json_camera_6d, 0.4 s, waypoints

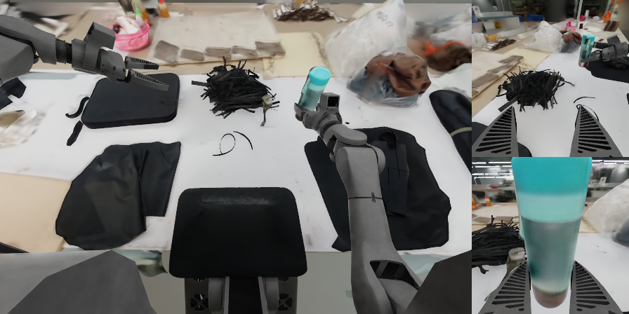R 289 -210 779, -1 -54 84, 100 -1 1, 79. L -268 -285 673, 74 -2 67, 44 77 -46, 116. Base. Head 0 59. Camera 694, 0 -52 -85
{"right": {"position": [0.289, -0.210, 0.779], "rotation": [-0.001, -0.840, -0.543, 1.000, -0.008, 0.010], "gripper": 0.079}, "left": {"position": [-0.268, -0.285, 0.673], "rotation": [0.506, -0.639, -0.580, 0.442, 0.769, -0.462], "gripper": 0.116}, "base": [0.000, 0.000, 0.000], "head": [0.000, 1.033]}

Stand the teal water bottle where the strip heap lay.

{"right": {"position": [0.172, -0.205, 0.781], "rotation": [-0.061, -0.840, -0.539, 0.989, -0.123, 0.081], "gripper": 0.038}, "left": {"position": [-0.263, -0.275, 0.678], "rotation": [0.504, -0.648, -0.571, 0.437, 0.762, -0.478], "gripper": 0.118}, "base": [0.000, 0.000, 0.000], "head": [0.000, 1.031]}
